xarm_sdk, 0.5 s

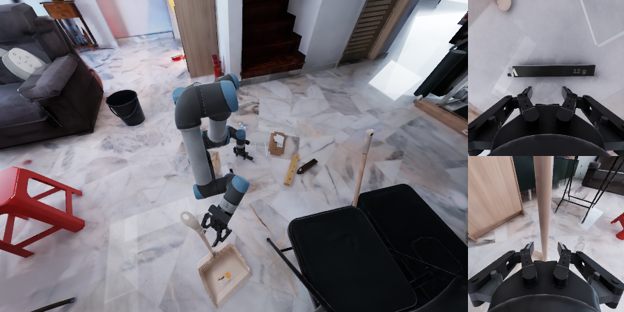R -70 -789 432, -70 -43 -57, -56 82 7, 54. L 356 -127 31, 0 -1 -100, 61 -79 1, 66. Camera -18 -997 1227, 21 59 -78, 93 -36 -2
right.set_servo_cartesian([-70.4, -788.7, 432.0, 172.8, -55.1, -139.9])
right.set_gripper_position(542)
left.set_servo_cartesian([355.8, -126.7, 31.2, 179.6, 0.2, 37.9])
left.set_gripper_position(661)

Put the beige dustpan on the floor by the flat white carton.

right.set_servo_cartesian([-77.3, -792.5, 427.6, 172.4, -55.6, -145.7])
right.set_gripper_position(4)
left.set_servo_cartesian([371.9, -110.5, 22.4, 179.9, -0.2, 36.4])
left.set_gripper_position(660)
